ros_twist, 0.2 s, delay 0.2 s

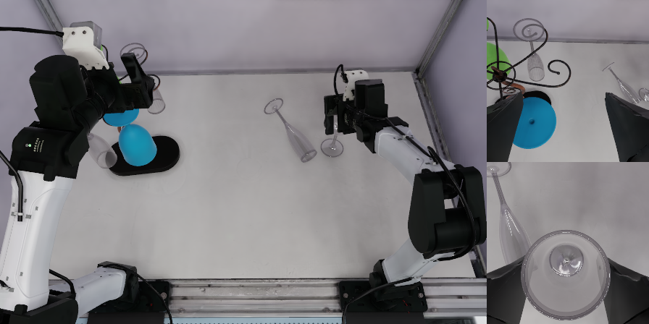R 435 -239 145, 78 15 -61, 19 -98 -1, 68. L 320 243 423, 95 -16 -27, -12 -98 18, 89. Camera -184 2 958, 51 2 -86, 0 -100 -3

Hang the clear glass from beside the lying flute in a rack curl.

right_twist: {linear: {x: -0.049, y: 0.074, z: 0.209}, angular: {x: 1.21, y: 0.21, z: -0.27}}
right_gripper: {position: 0.057}
left_twist: {linear: {x: 0.009, y: -0.186, z: 0.032}, angular: {x: -1.32, y: 0.10, z: 0.03}}
left_gripper: {position: 0.090}
